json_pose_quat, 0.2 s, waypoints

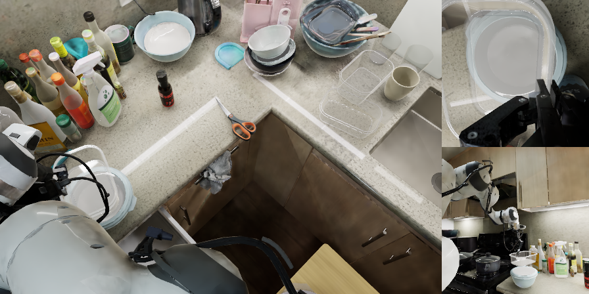R 653 115 210, -6 -16 -98, 28 94 -17, 8. Camera 173 30 1000, 34 -32 -88, -68 -73 0
{"arm": {"position": [0.653, 0.115, 0.210], "rotation": [0.019, -0.143, -0.986, 0.085], "gripper": 0.008}}

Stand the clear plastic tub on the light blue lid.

{"arm": {"position": [0.652, 0.120, 0.196], "rotation": [0.010, -0.148, -0.984, 0.096], "gripper": 0.000}}
